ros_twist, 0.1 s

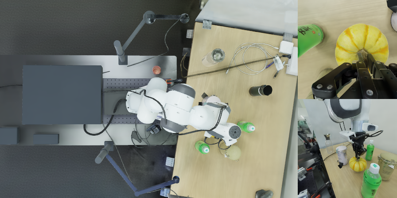R 413 -171 141, -3 -2 -100, 37 93 -3, 14. Camera -67 -12 2013, 3 1 -100, 100 0 3

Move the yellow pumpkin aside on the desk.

twist: {linear: {x: -0.019, y: 0.007, z: -0.075}, angular: {x: 0.00, y: 0.00, z: 0.00}}
gripper: {position: 0.000}
